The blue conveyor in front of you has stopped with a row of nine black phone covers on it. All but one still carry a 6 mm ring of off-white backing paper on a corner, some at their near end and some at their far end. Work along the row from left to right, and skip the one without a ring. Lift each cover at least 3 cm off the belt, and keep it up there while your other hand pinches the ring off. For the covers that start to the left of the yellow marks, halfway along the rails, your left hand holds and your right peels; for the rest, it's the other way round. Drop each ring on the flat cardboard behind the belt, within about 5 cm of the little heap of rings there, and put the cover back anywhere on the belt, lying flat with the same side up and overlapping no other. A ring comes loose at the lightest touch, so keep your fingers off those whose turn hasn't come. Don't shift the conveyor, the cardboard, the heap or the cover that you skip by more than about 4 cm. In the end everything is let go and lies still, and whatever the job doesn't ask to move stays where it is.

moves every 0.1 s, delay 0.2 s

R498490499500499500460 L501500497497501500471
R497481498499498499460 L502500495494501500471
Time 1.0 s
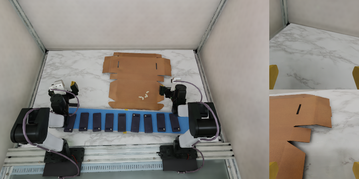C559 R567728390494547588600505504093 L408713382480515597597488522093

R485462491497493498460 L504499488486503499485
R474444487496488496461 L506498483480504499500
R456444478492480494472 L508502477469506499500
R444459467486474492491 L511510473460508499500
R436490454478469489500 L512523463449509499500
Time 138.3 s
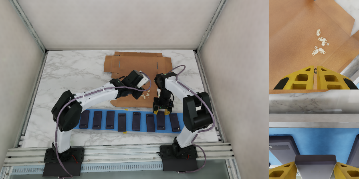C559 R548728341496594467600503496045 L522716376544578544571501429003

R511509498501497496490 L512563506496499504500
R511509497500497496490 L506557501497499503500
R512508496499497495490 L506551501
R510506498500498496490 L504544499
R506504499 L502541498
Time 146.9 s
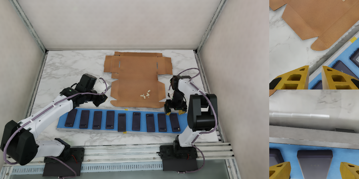C559 R569734342502596471600500509061 L470709360542580542571500429015

R499507499
R499507499
R500507499
R499506499
R499503500
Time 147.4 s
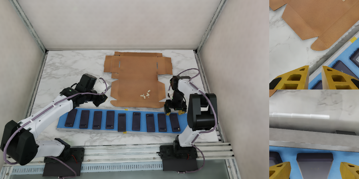C559 R569735342502595469600500509061 L470709360542580542571500429015

hold
hold
hold
R500500500500500500460
R500500500500500500460
R500500500500500500460
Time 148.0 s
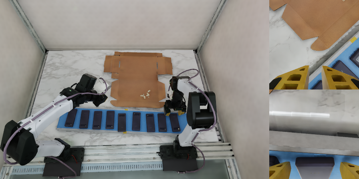C559 R569736342503595468600500509053 L470709360542580542571500429015

R500500500500500500460
R500494500500500500460
R500487500
R499475501500501500490
R497464502
R486462506501506499490
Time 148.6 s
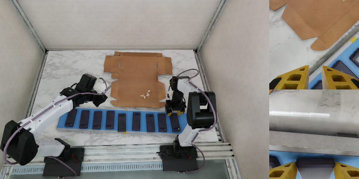C559 R569735343502595468600500509045 L470709360542580542571500429015

R475465507501510499490
R459471512501517499490
R447477518500523500490
R437483524499529500490 L504500499
R431488527498534500490 L508500499
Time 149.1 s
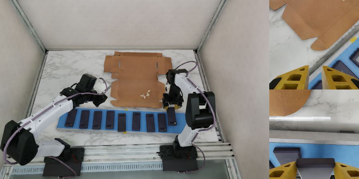C559 R559725351501597475600499500045 L470709360542580542571500429015

R428488528499537500490 L524499496
R427486530500538500490 L541498494
R429486529500538500490 L556497494
R432487528499537500490 L562492500502495498500
R442489522498534500490 L556491508504493497500
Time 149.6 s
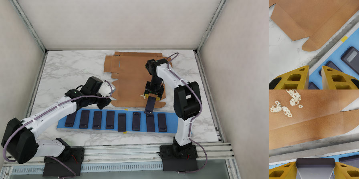C559 R534724366494598480595500469045 L478711355542582538567499426015

R450490517497530499490 L549493513504492496500
R466491508496523499490 L533500518504492496500
R477492503496518499490 L523504519504493496500
R489494496495512499490 L515503518504494496500
R495494494495508499490 L513501517504496497500
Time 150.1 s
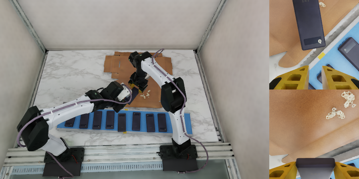C559 R513722377487598487580502440045 L495714353541583538568500427015

R496495493496504499490 L511499513503497497500
R496496493497503500490 L509498511503497498500
R496496494497502500490 L508496510503497497500
R496496494497501500490 L507496509503497498500
R496496494 L507496508502498498500
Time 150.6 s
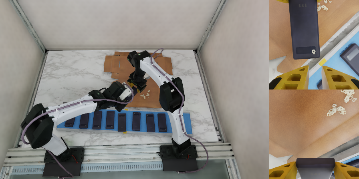C559 R512721378488598486575500434045 L497716355541582540569500428015

R498497496 L507496508502498498500
R499499497 L507496507502498498500
L506495506502499498500
L505494504
L503495502
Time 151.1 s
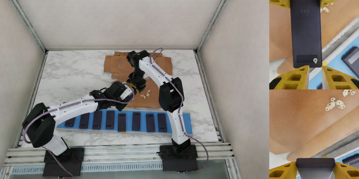C559 R511720376488598484575499434045 L498716357541581541571500429015

L501498501
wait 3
L500503500
L501504501
L502507502
L503508503
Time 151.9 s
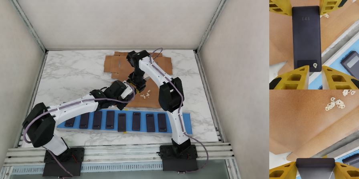C559 R511720376488598484575499434045 L499715358542580542571500430015

L503509503
L502510503
L500509501
L498510499
L496509497
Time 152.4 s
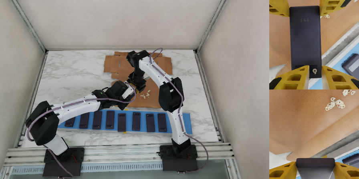C559 R511720376488598484575499434045 L501717359542580543571500430015

L495510496
L494512495
L493512495498500502500
L493512495498500503500
L493513495498500503500
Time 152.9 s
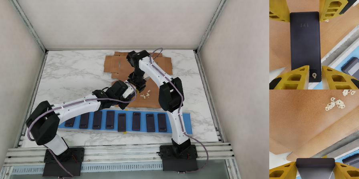C559 R511720376488598484575499434045 L502717360544579544571500430015

L494510495498500502500
L496507497
L498502499
hold
hold
